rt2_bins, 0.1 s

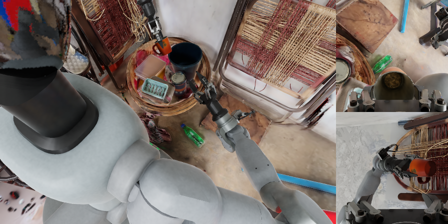R 436 -22 524, 22 89 40, 9 39 -92, 86. L 512 187 525, -15 -57 -81, -73 -49 48, 63. Camera -28 -249 1122, 40 30 -86, 60 -80 0

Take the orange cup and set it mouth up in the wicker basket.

0 127 127 127 128 128 128 25 132 137 123 136 127 129 198
